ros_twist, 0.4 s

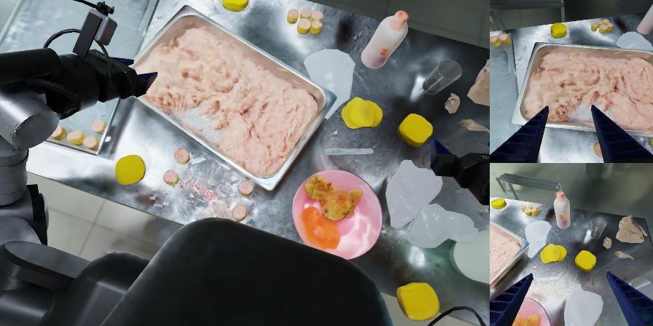R 444 -327 276, 80 20 -57, 24 -97 0, 103. L 418 313 256, 75 -18 -64, -21 -98 2, 60. Camera 133 -2 807, 27 9 -96, 31 -95 0

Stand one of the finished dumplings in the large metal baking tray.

right_twist: {linear: {x: 0.000, y: 0.000, z: 0.000}, angular: {x: 0.00, y: 0.00, z: 0.00}}
right_gripper: {position: 0.103}
left_twist: {linear: {x: -0.100, y: -0.039, z: -0.090}, angular: {x: 0.05, y: 0.35, z: 0.13}}
left_gripper: {position: 0.052}
